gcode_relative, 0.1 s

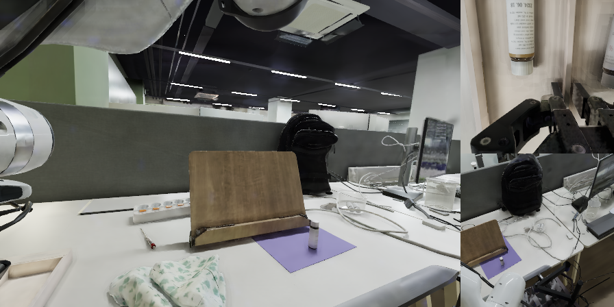R 404 576 18, -1 0 -100, 0 100 0, 20. Camera 51 311 305, 92 -39 -10, -38 -92 5

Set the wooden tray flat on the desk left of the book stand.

G91 G1 X-0.6 Y-0.7 Z1.9 A-0.1 B0.1 C0.0 S20.3
